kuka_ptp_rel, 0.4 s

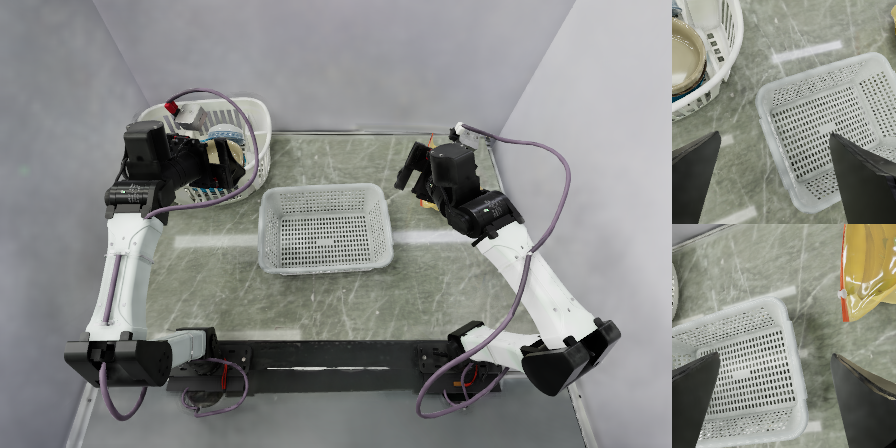R joints 27 68 76 -40 23 34, 325 -189 321, 87 2 -48, -15 -94 -31, 87. L joints 1 70 81 -41 24 -2, 342 241 341, 80 -39 -45, -32 -92 23, 87. Camera -174 12 962, 51 -2 -86, -1 -100 1

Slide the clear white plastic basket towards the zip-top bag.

R: PTP_REL {A1 -1.09, A2 5.09, A3 5.00, A4 -6.20, A5 -4.33, A6 -1.34}
R: GRIP(58.4)
